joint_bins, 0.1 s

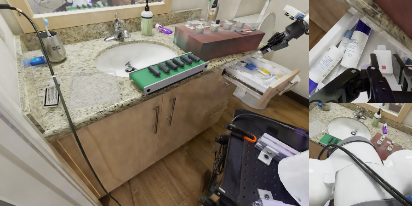R joints -69 35 -23 -102 53 116 46, 615 135 30, -10 56 -82, 98 18 0, 23. Camera -309 314 354, 65 30 -70, 45 -89 4

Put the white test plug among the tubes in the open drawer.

125 132 131 127 136 131 126 0
